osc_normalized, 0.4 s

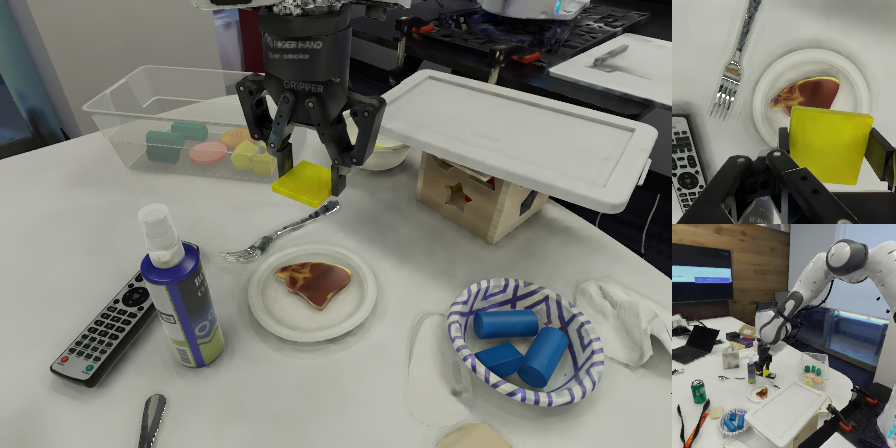R 616 130 156, 0 0 -100, -38 93 0, 57. Camera 844 420 405, -51 -57 -65, -74 67 0

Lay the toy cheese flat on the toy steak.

[-0.001, 0.000, -0.343, 0.000, 0.000, 0.000, 0.61]
